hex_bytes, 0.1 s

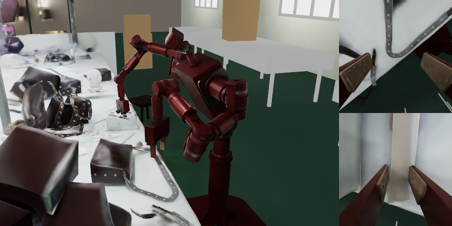R -320 828 2133, 9 99 -15, -49 17 85, 27. L -50 639 1264, 0 100 0, 46 0 89, 74. Base. Head -22 60. Camera 853, 0 34 94, 100 0 0

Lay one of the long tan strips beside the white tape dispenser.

7FF80681B800800800BA5800800800800800800003800800800800800
